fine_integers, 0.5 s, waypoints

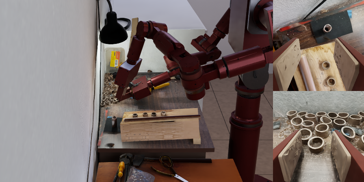R 558 -131 25, 91 5 -41, 5 -100 -1, 32. L 545 169 173, 29 -10 -95, -34 -94 0, 35. Camera 477 1779 890, 0 -92 -40, -100 0 0
55812,-13080,2472,-26097,-606,-16850,3160,54460,16852,17293,30106,-5267,4723,3475

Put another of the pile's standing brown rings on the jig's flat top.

56522,-13000,1809,-26142,-698,-16886,891,54454,16852,17282,30106,-5267,4720,3538
